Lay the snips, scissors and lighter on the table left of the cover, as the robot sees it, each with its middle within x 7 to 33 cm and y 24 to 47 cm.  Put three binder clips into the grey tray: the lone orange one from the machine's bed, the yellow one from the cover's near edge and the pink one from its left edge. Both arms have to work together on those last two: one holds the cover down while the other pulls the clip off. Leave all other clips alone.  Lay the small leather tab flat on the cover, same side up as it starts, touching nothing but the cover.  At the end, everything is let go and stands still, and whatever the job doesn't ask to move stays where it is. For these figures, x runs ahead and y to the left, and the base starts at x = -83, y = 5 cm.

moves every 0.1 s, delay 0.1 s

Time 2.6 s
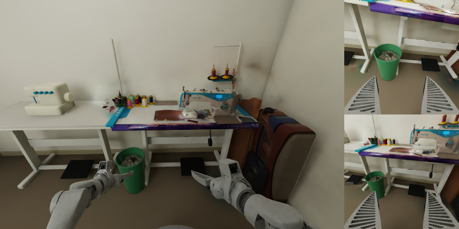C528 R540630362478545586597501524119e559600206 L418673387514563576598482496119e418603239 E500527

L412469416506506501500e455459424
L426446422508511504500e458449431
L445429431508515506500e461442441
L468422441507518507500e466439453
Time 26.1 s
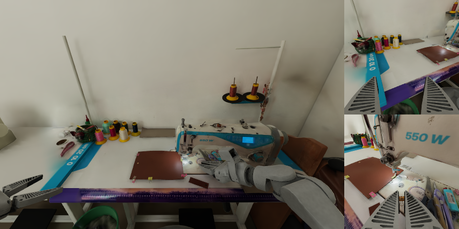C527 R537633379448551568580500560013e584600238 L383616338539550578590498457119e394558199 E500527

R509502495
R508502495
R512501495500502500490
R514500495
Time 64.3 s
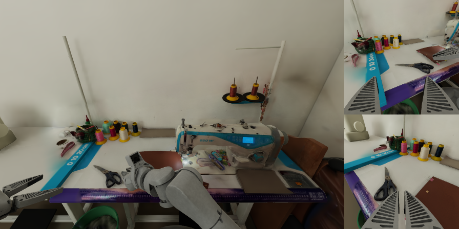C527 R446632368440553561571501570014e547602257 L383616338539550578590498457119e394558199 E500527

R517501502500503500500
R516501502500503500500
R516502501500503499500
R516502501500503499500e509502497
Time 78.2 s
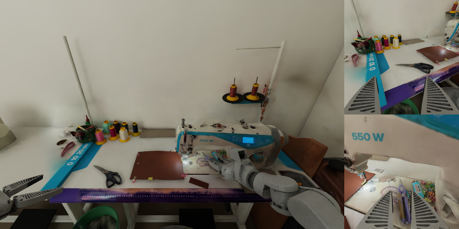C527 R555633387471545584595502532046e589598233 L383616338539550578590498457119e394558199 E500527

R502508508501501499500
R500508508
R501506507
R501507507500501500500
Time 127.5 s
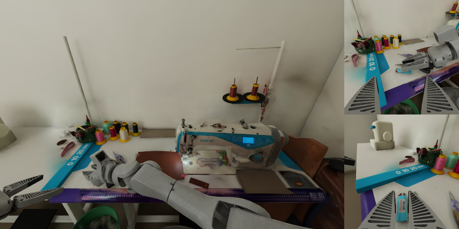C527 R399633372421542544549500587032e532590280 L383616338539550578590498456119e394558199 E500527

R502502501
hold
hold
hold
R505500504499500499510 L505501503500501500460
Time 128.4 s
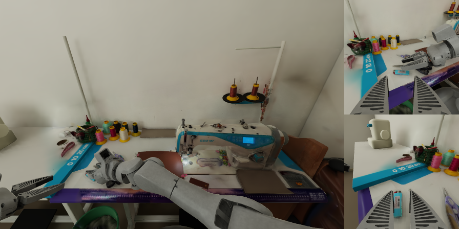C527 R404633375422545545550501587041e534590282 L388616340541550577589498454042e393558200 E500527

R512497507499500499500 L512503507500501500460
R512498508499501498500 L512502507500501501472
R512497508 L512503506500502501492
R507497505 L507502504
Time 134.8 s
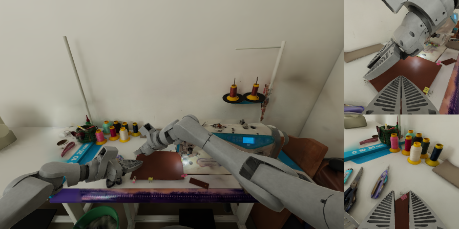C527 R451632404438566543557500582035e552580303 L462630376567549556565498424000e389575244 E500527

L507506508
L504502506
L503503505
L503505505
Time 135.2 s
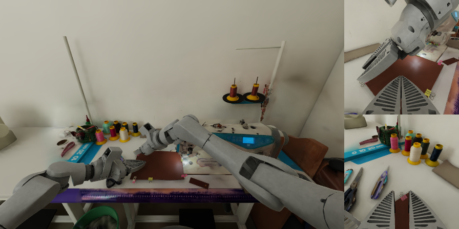C527 R450632404438566543557500582035e552580304 L464632378567549556565498424000e390576247 E500527

L503505506
L502505506
L502505505
L502504504
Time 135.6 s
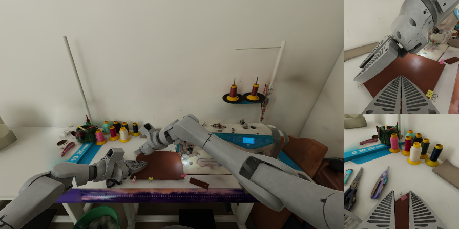C527 R450632404438566543557500582035e552580304 L465634379567549556565498424000e391577248 E500527

L501504504
L501504504
L501503504
L501502503
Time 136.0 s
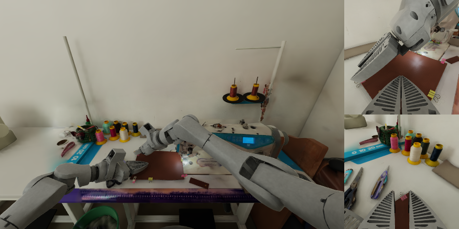C527 R450632404438566543557500582035e552580304 L466636380567549556565498424000e391578249 E500527

L500502502
L499504501
L499505501
L500504501
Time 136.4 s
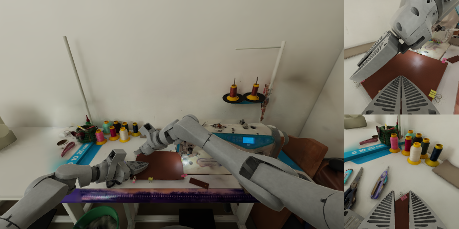C527 R450632404438566543557500582035e552580304 L466637380567549556565498424000e392578249 E500527

L500503501
L499504501
L499504501
Re504498503 L499505500
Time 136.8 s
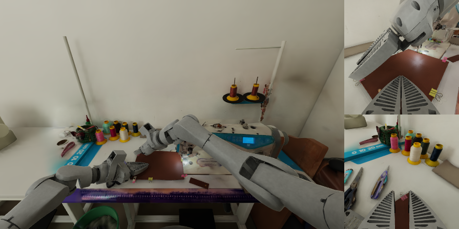C527 R450632404438566542557501582035e552580304 L466638381567548557565499424000e392579249 E500527

Re504498503 L498506499
R502499502 L498506499
L498506499
L498506499
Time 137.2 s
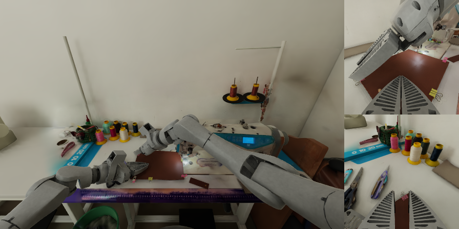C527 R450632404438566543557500582035e553580304 L466638381567547557565499424000e392579249 E500527

L498506499
L498506499
L498506499
L498506499
L498506498
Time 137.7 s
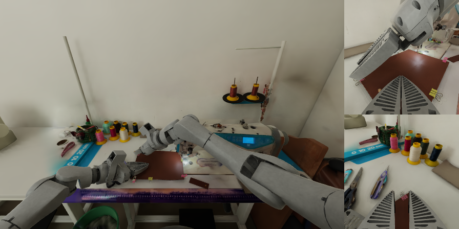C527 R451632404438566543557500582035e552580304 L466638381567547557565499424000e392579250 E500527

L498506498
L498506499
L498506499
L498506498
L498506498
L498506499
L498506499
R498501503500501500492 L498506498
R497503505500501500492 L498506498
R495504504500501501485 L498506499
R495503505500501500489 L498506499
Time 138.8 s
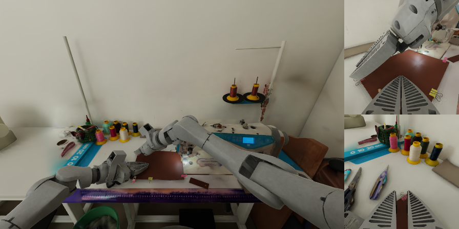C527 R450633405438565543558501582021e551580304 L466638381567547557565499424000e392579250 E500527

R496504504500501500495 L498506498
R498502504 L498506498
R499502504 L498506499
R499503503 L498506498
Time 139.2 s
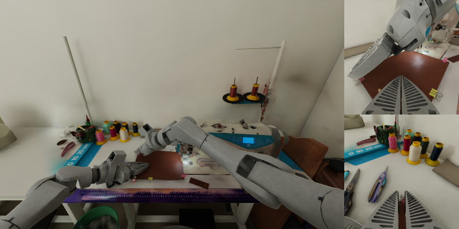C527 R449635406438565544558501581015e550579304 L466638381567547557565499424000e392579250 E500527

R498503503 L498506498
R497503503500501500500 L498506498
R497503503 L498506498
R498502503 L498506499
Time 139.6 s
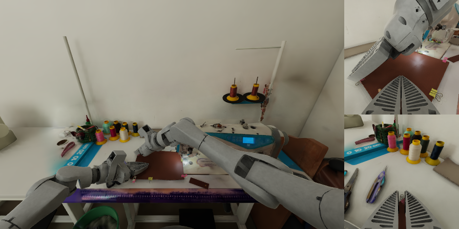C527 R448636407438565544559502581015e549579304 L466638381567547557565499424000e392579250 E500527

R500503503 L498506499
R499504502 L498506498
R499504501 L498506498
R498504500 L498506498
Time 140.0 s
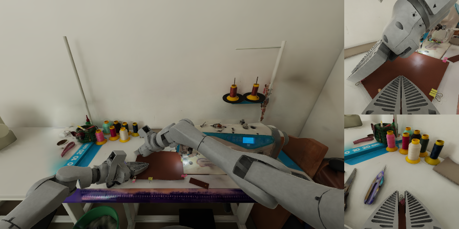C527 R447638408439565544559501580015e548579304 L466638381567547557565499424000e392579250 E500527

R498505501 L498506498
R499504500 L498506498
L498506498
L498506498
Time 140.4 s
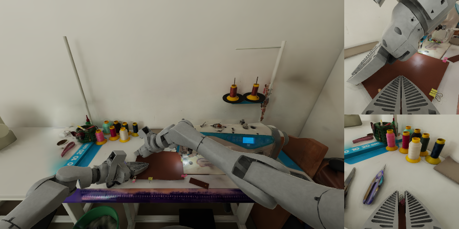C527 R447639408439565544559501580015e547579304 L466638381567547557565499424000e392579250 E500527

R500500500500500499493 L498506498
R500500500500500499493 L498506498
R500501500500500500492 L498506498
R501501500500500500493 L498506498
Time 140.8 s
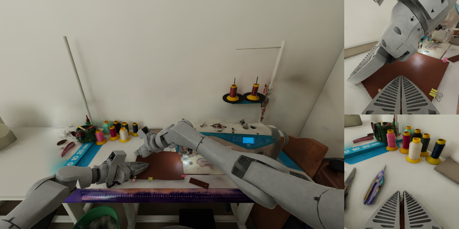C527 R447639408439565544559501581007e547579304 L466638381567547557565499424000e392579250 E500527

R501500501500500500494 L498506498
R501500501500500500495 L498506498
L498506498
L498506498
L498506498
L498506498
L498506498
L498506498
L498506498
L498506498
L498506498
L498506498
L498506498
L498506498
L498506498
L498506498
R498500502 L498506498
R496500504 L498506498
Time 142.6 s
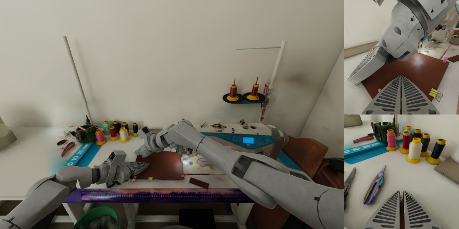C527 R447639408438565544559501581007e547579304 L466638381567547557565499424000e392579250 E500527

R496500503 L498506498
R495500502 L499506498
R494500502 L499506498
R494500501 L499506498
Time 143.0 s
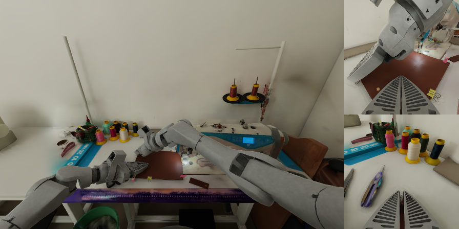C527 R446639410439565544560501580007e545577305 L465638381567547557565499424000e392579250 E500527

R493500500 L499506498
R493500500 L499506498
R492500500 L499506498
R492500500 L499506498
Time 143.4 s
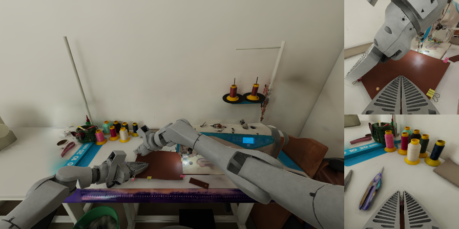C527 R445639411439565545560501580007e543576305 L465638381567547557565499424000e392579250 E500527

R490497499 L499506498
R488494499 L499505498
R490495498 L499505498
R493497498 L499505498
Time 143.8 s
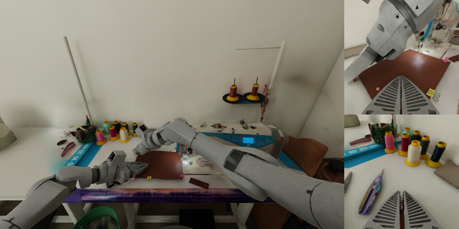C527 R443638412439565545560501580007e542575306 L465638381567547557565499424000e392579250 E500527

R496499497 L500505498
R495499497 L500505498
R496499497 L499505498
R496500497 L499505498
R497499498 L499505498
R497500498 L500505498
R498500499 L500505498
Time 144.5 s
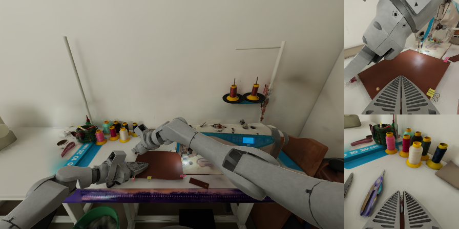C527 R442637411439565544559501580007e541575306 L465638381567547557565499424000e392579250 E500527

L499505498
L499505498
L499505498
L499505498
R501495500 L500505498
R503489499 L500505498
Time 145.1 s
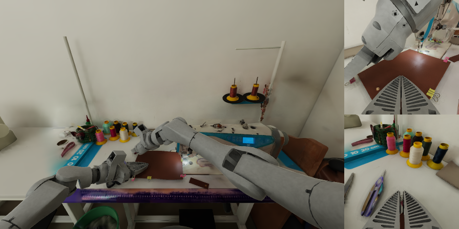C527 R441636411438565544559501581007e541574306 L465638381567547557565499424000e392579250 E500527

R505485500 L499505498
R505488501500502500494 L499505498
R509493498 L499505498
R512498493499503500494 L499505498
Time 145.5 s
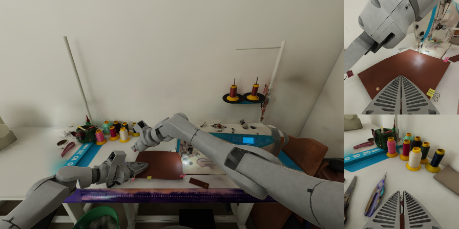C527 R443631410439565545559500580007e543575306 L465638381567547557565499424000e392579250 E500527

R516501493499504500494 L500505498
R515502491499503500494 L500505498
R516503491499503500494 L499505498
R512503494 L499505498
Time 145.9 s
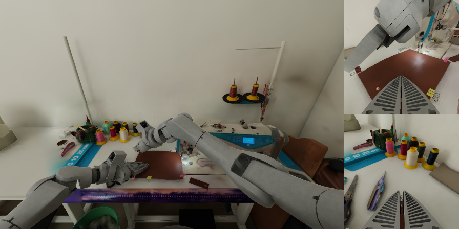C527 R448630408441565548563500578007e547579304 L465638381567547557565499424000e392579250 E500527

R512504493499502500494 L499505498
R514502493499503500494 L499505498
R516503492499503500494 L499505498
R515504491499503500494 L500505498
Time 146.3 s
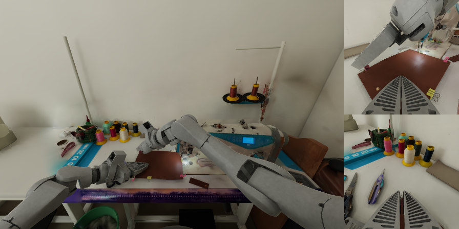C527 R453629405442565549565500576007e550582301 L465638381567547557565499424000e392579250 E500527

R516504491499503500494 L500505498
R515504491499503500494 L499505498
R516503492499503500494 L499505498
R515503491499503500494e512506496 L499505498
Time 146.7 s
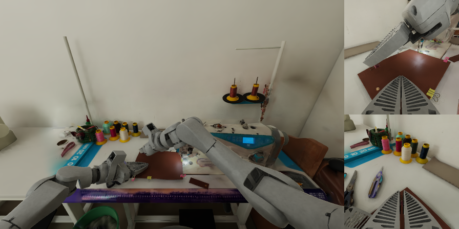C527 R458629402444565552568500574007e553586298 L465638381567547557565499424000e392579250 E500527

R515504491499503500494e513505496 L499505498
R516503493499503499494 L499505498
R516503493499503499494 L499505498
R515503492 L499505498
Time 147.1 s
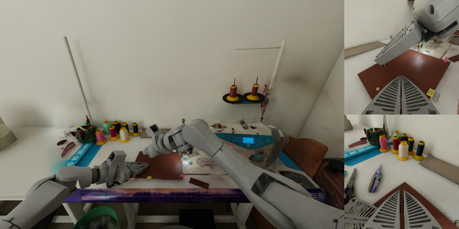C527 R463629400446565554571500571007e556588295 L465638381567547557565499424000e392579250 E500527

R515503491499503500494 L499505498
R516503492499503500494 L499505498
R515504490499503500494e515505494 L499505498
R515504491499503500494e517503496 L499505498
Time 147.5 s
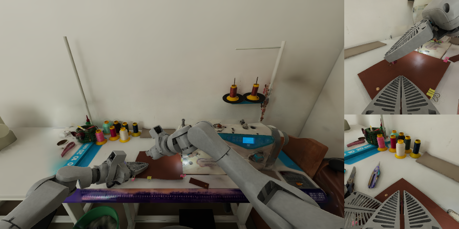C527 R469629395448565555573501568007e559591292 L465638381567547557565499424000e392579250 E500527

R516502495500503500494 L499505498
R515501494500503500494 L499505498
R516501492499503500494 L499505498
R515503490499503500494e515503495 L499505498
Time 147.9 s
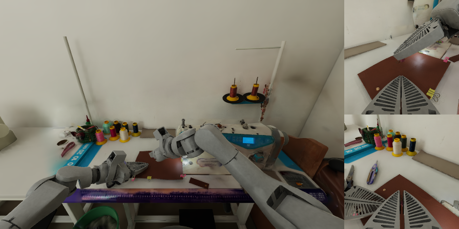C527 R474628394450565557575501566007e563592290 L465638381567547557565499424000e392579250 E500527

R515503491e518502496 L499505498
R517501495500503499494 L499505498
R516500494500504500494 L499505498
R514503491e516501495 L499505498
